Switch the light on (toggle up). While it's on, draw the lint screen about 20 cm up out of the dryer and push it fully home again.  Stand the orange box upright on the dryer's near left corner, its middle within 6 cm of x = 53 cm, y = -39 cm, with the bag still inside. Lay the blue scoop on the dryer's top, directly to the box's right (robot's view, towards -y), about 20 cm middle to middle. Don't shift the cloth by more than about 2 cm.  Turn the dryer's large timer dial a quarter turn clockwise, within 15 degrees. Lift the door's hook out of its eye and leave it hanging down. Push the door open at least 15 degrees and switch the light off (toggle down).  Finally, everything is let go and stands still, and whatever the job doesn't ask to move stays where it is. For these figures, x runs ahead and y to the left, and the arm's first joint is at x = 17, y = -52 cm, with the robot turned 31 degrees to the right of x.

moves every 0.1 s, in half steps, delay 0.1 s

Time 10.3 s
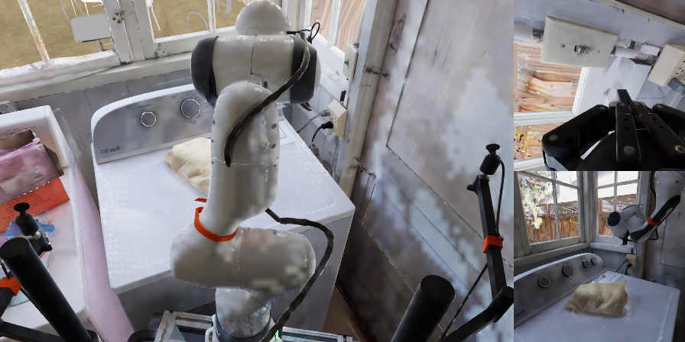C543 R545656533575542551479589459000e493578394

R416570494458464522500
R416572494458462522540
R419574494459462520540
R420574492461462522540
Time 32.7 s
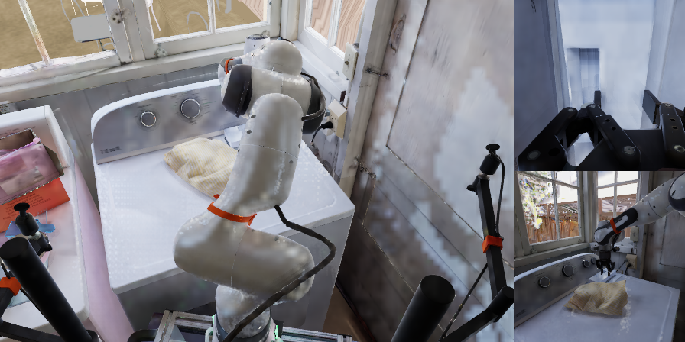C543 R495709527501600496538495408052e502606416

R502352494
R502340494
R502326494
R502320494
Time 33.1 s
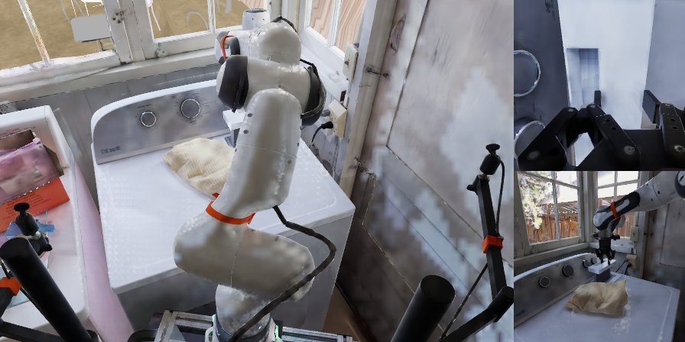C543 R495690527502600496538495408052e501599412

R502366494
R501416496
R501460496
R501484496498498506490
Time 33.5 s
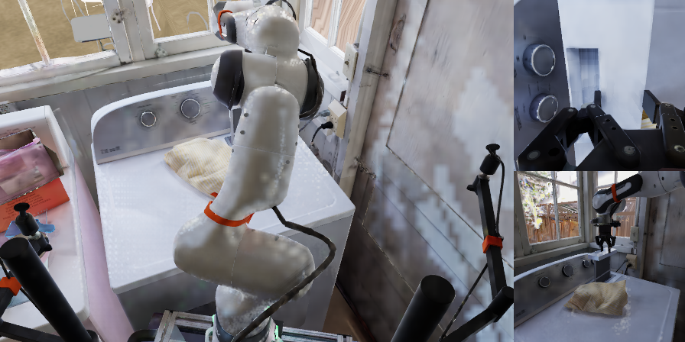C543 R495672527503600496538496408052e499595410

R501488496498498506490
R501488496498498506490
R501488496498498506490
R501486496498498506490
R501518496498498506490
R501548496498498506490
R501576496498498506490
R501570496498498506490
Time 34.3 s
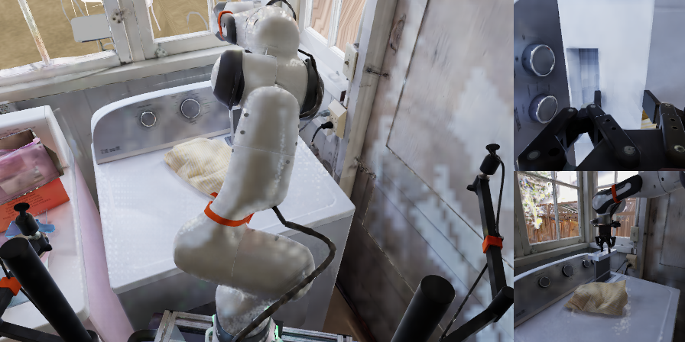C543 R495674527502600496538495408052e499595410

R501576496
R501580496
R501588496
R501566496
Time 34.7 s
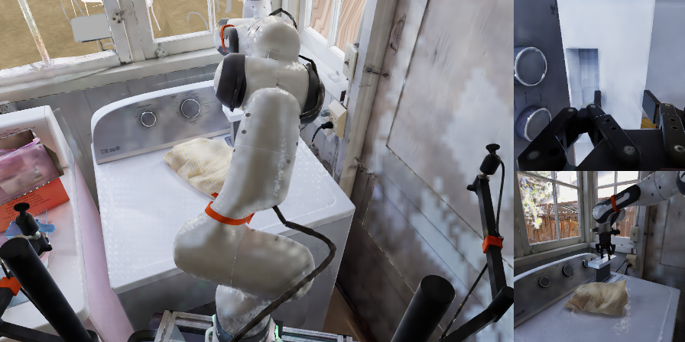C543 R495686527501600495538495408052e500598412

R502570494
R502574494
R502580494
R502584494
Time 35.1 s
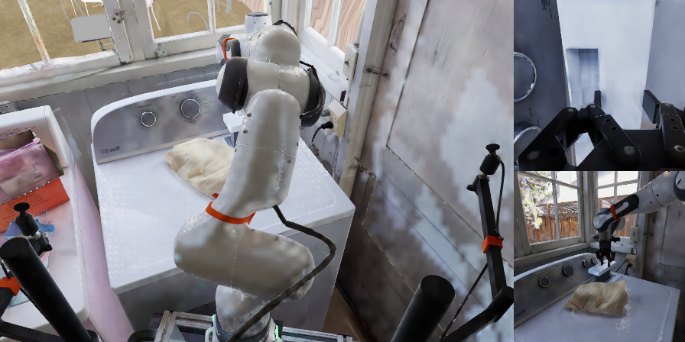C543 R495697527500600495538495407052e501601413

R502584494498498499490
R502576494
R502570494495498496490
R502558494495498496490
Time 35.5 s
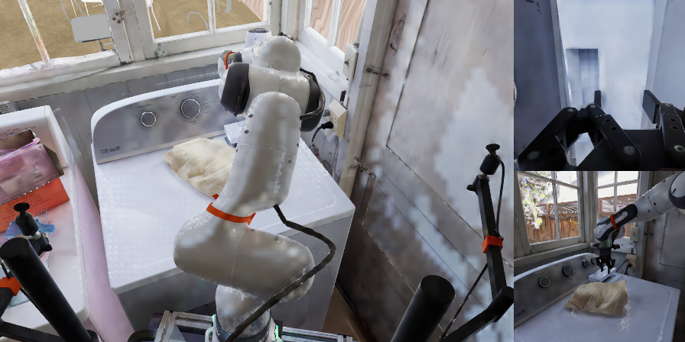C543 R495709527500600495538495407052e502606416

R502548494495498496490
R502542494493498496490
R502538494493498496490
R502534494494498495490
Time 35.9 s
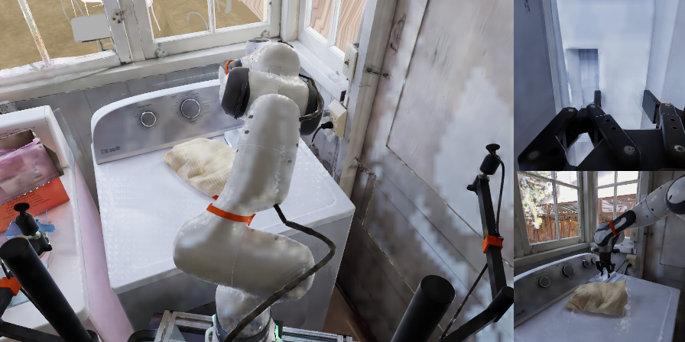C543 R495716527500600494538495407052e502609417

R502530494494498495490
R502526494495498496490
R502524494495498496490
R502522494495498496490
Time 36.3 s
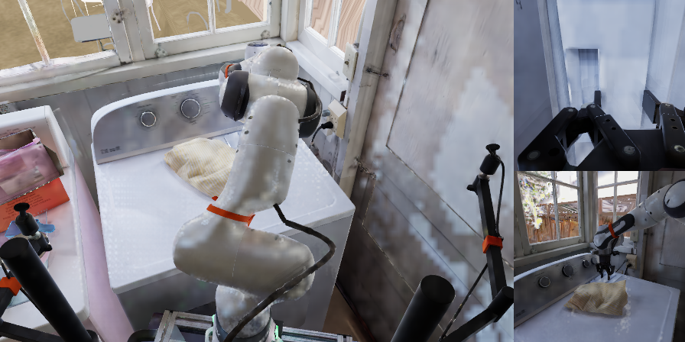C543 R495719527500600493538494408052e501611418

R502524494495498496490
R502524494495498496490
R502526494494498498490
R502526494494498498490
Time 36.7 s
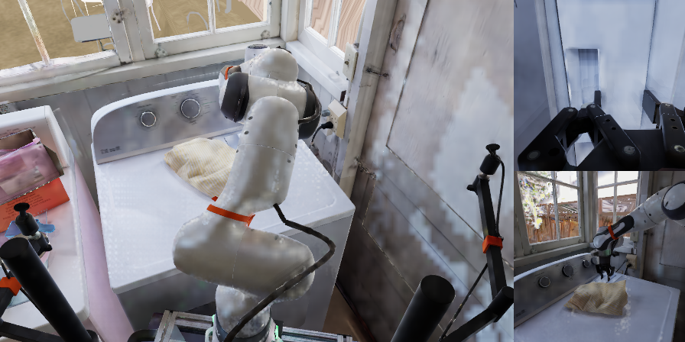C543 R495721527501600493538493408052e501613419

R502526494495498496490
R502524494495498496490
R502524494495498496490
R502524494495498496490
R502524494495498496490
R502524494495498496490
R502524494494498498490
R502524494494498498490
R502524494494498498490
R504512493494498498523
R502498491495498496523
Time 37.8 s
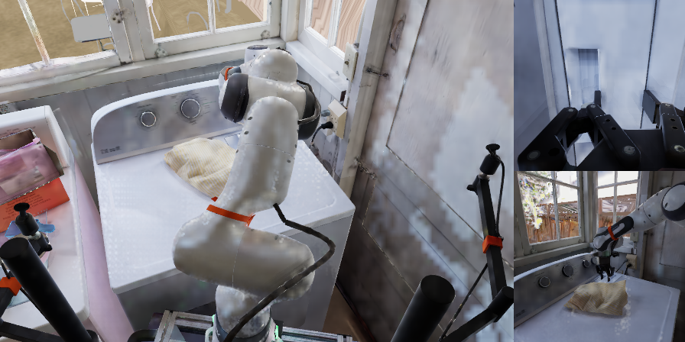C543 R495722527501600493538493408052e501613419

R502498491494498498523
R501498496497498497518
R500448503503498500509
R499400504507498501500
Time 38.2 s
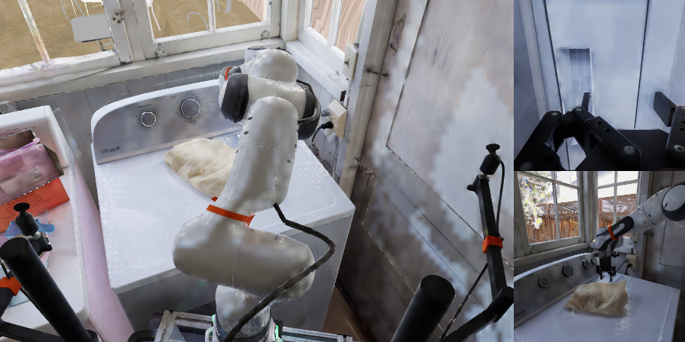C543 R496722525502599490538490408076e501612419

R484358494510502503500
R470334477509506505500
R439338451506520508500
R418354433503530508500
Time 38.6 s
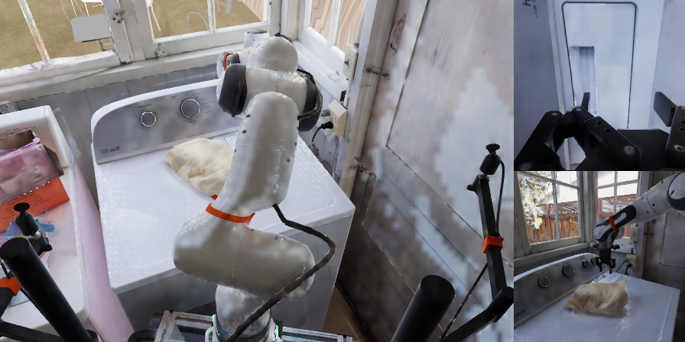C543 R495706526502600495536494407076e500604415

R402372421503536508500
R394382415502538507500
R390390414502540507500
R386396415502542507500
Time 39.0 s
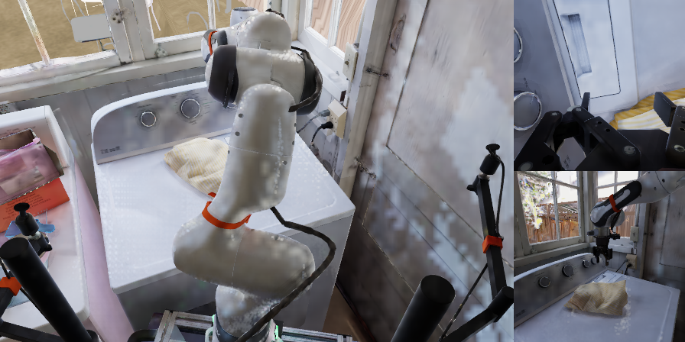C543 R482687518498600496518497402076e497589405

R393412425502538507464
R404428434503532505464
R412440443503530505466
R436458458503522505476
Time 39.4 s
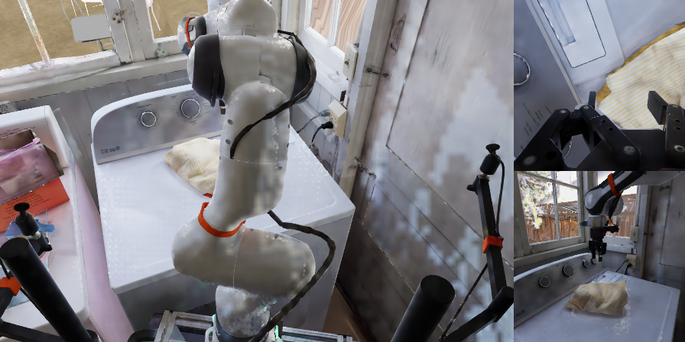C543 R467674508496600497500497400059e492579396

R431462464503522505486
R424464466505522507500
R411460466505524507500
R423464473506518508500
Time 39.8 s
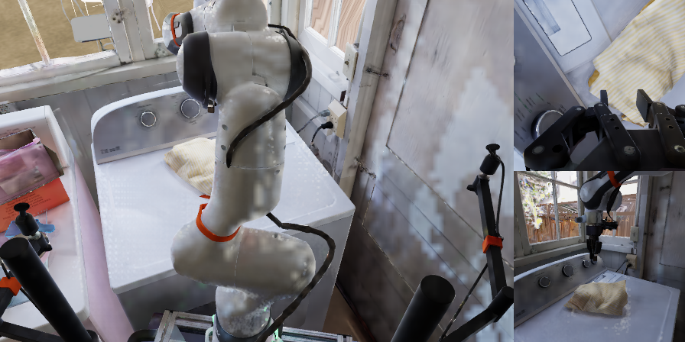C543 R457670502495600497488496401039e488575391

R420466474508520506500
R416468475508522506500
R406468475508524506500
R419472481508518506500
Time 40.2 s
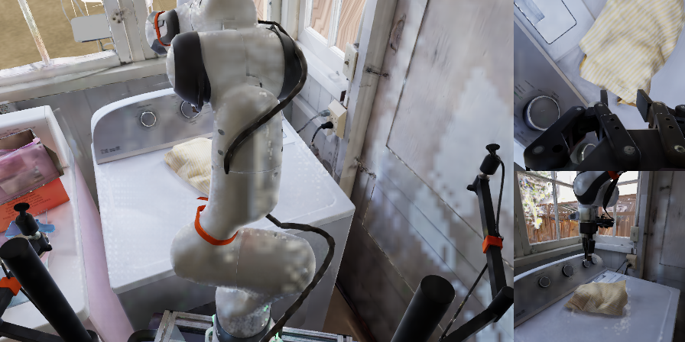C543 R447667497494600498477496403039e486573387

R416472481509520508500
R413470478508522509500
R405468476508524509500
R419472481508518509500
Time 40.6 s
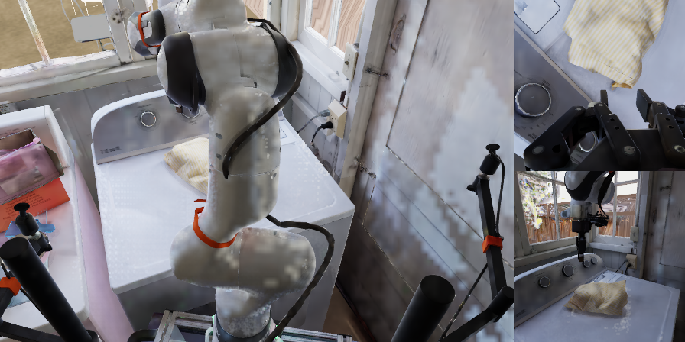C543 R436664493494600499467497406039e483571384

R418470479509518508500
R413470478509522508500
R403468475508524509500
R419472481508518509500
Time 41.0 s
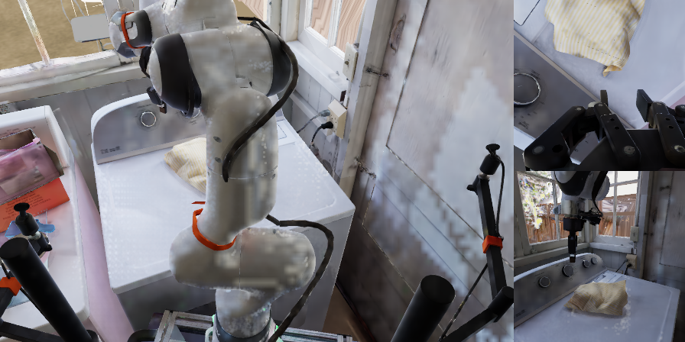C543 R425662489493600501457498410039e480570382

R416472478508518509500
R413470478508522509500
R403468475508524509500
R419472481506518508500
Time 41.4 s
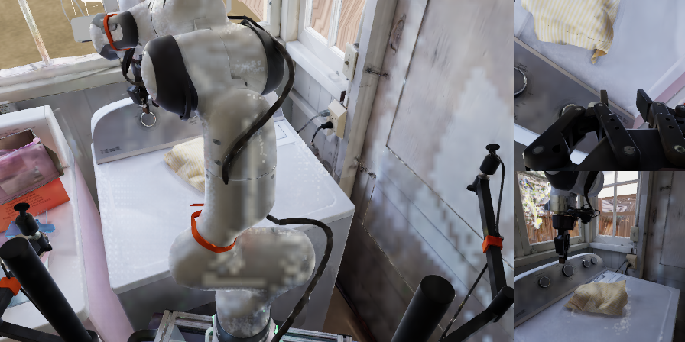C543 R414659485492600503448498415039e478570380

R418470479508518506500
R415468483508520506500
R405466482508524506500
R420468489508518506500
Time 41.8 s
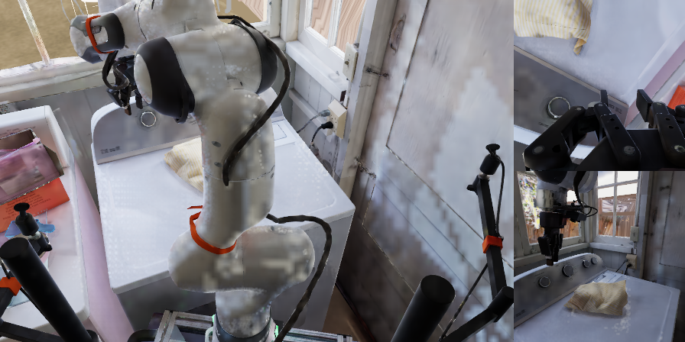C543 R403657480491599504439497421039e475569379

R417466489509518505500
R413468491509520505500
R403466488509522505500
R414472493508516506500
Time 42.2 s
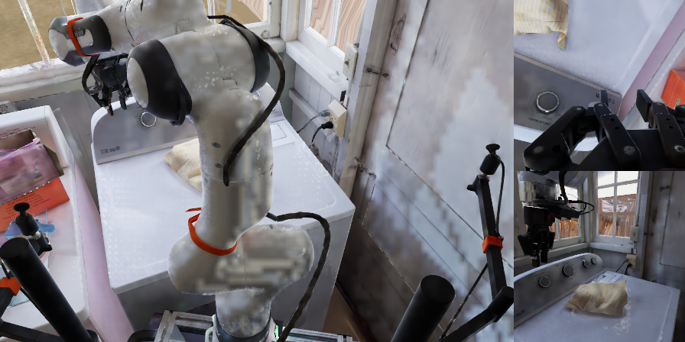C543 R393654476491599506430498428039e473569378

R410476494508516506500
R406480496505516507500
R395482494505518507500
R408486497505514507500
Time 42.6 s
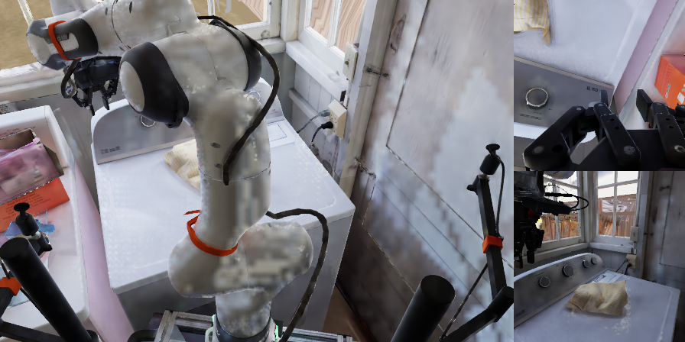C543 R383652471490599509424499435039e470570378

R403488496503508505500
R402490495502504504500
R392488491
R410490494
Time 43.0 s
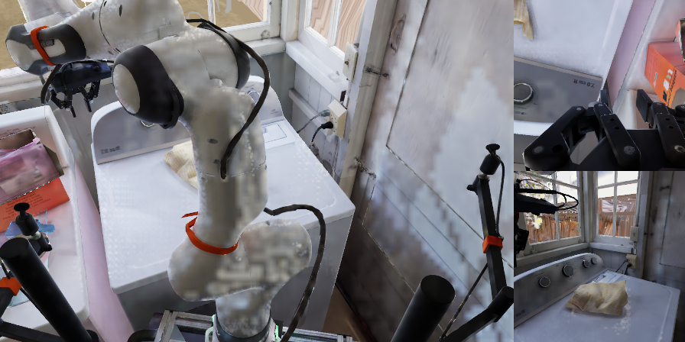C543 R371651468490599511421499439039e466572380

R407492494
R405494495
R399496492
R410496494
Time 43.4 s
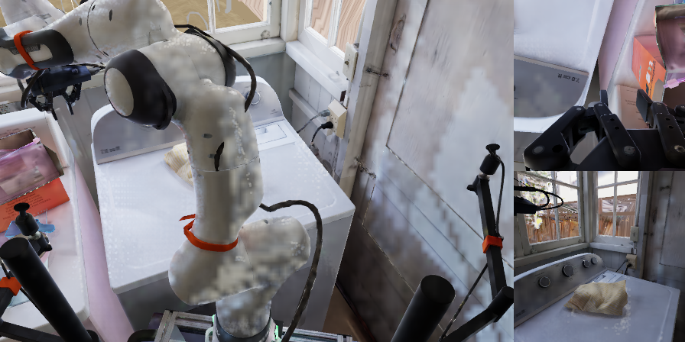C543 R359651465490599511420499439039e461576383

R417496495
R426494500
R435494502
R442492503
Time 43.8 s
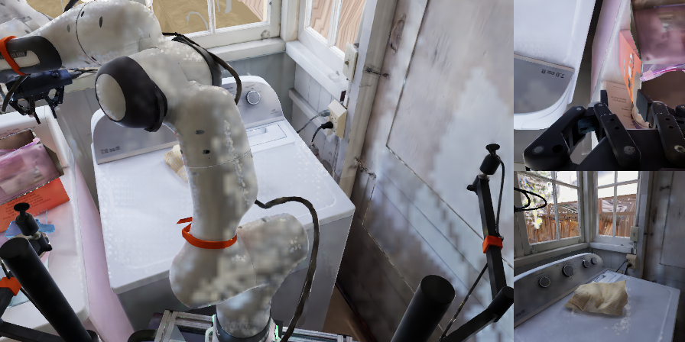C543 R349652463490599511421498439039e455580386

R449494504
R456492505
R461492506
R464492506
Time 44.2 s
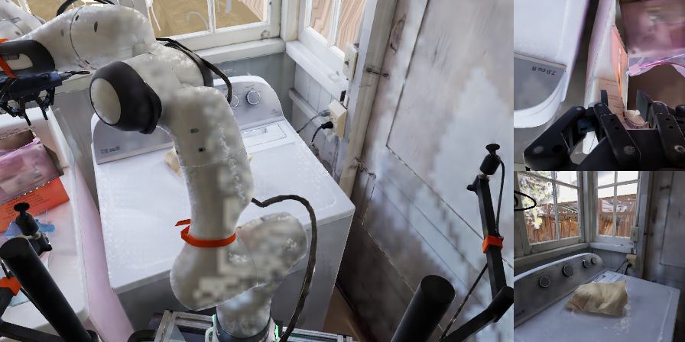C543 R344653461489599511421498439039e452583388

R465492507
R466492505
R471492507
R475492508
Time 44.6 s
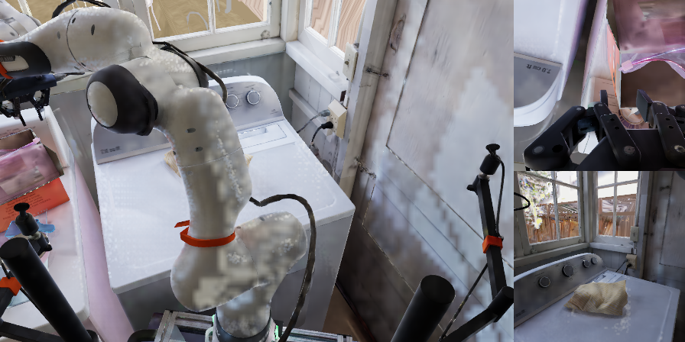C543 R341653461489599510421498439039e450585388

R481492510
R484492510
R487492510
R488492508
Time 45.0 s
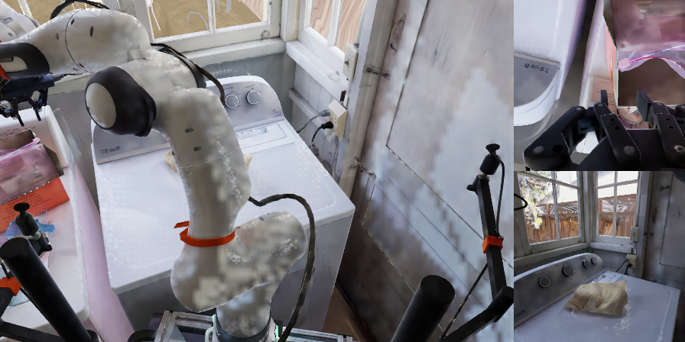C543 R340653461489599510421498439039e449586389

R488494505
R492496503
R495498503
hold
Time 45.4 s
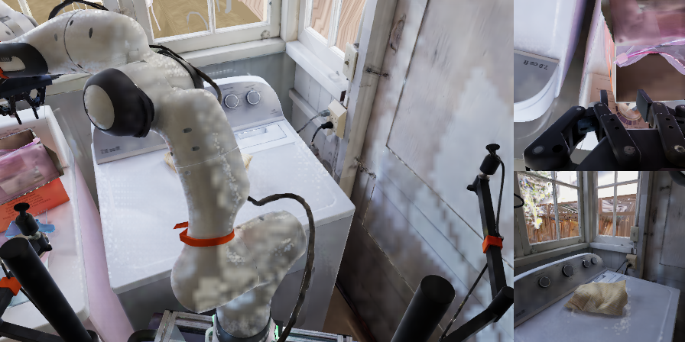C543 R338652462489599511421498439039e447587389

hold
hold
hold
hold
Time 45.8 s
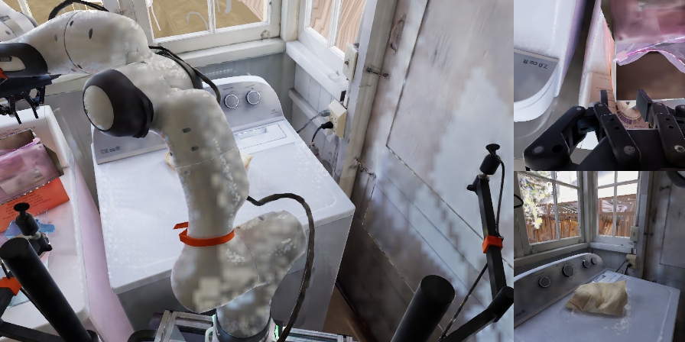C543 R338652462489599511421498439039e447588389

R497530500501496498500
R493560502501492496500
R490572502501490496500
R488584505501490498500
R487584510502490501500
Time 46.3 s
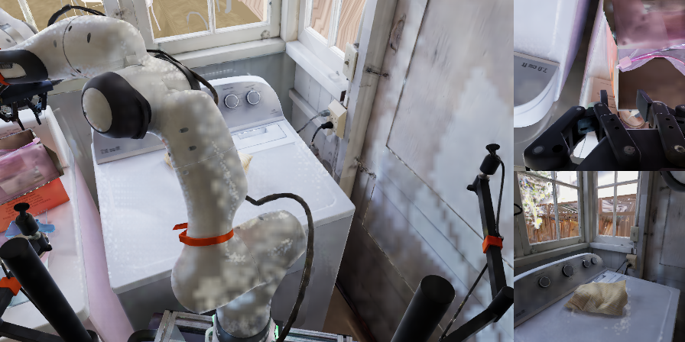C543 R338659462492599510421500438039e445590391

R487576512503492503500
R490568512505492504500
R489554509505494504500
R492542506503494505500
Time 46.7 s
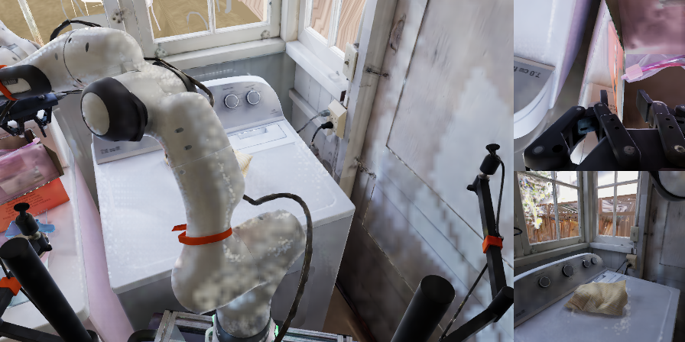C543 R337670463493599510422501437039e443593393

R493526505503494505460
R495512503503494505460
R496504502505494504463
R496502502505494504473
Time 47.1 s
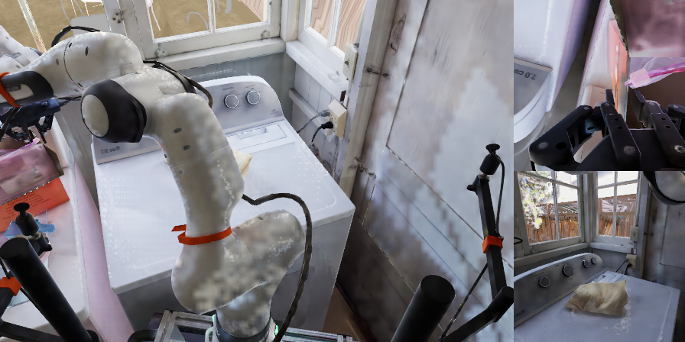C543 R336674464492599510422500437022e443595394

R496502502502496504482
R496502502502496504492
hold
hold
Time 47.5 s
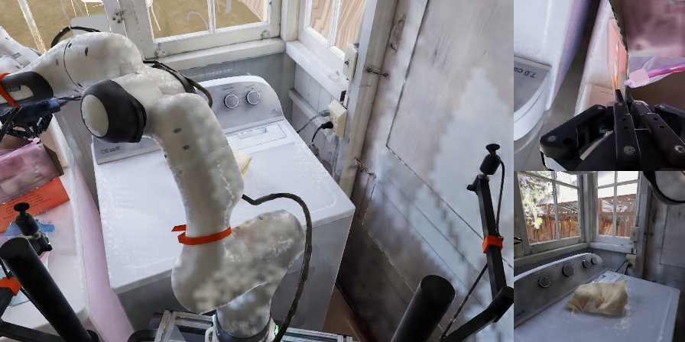C543 R335674464492599511423500436004e443595394

hold
R504502495
R504502495
R504502495
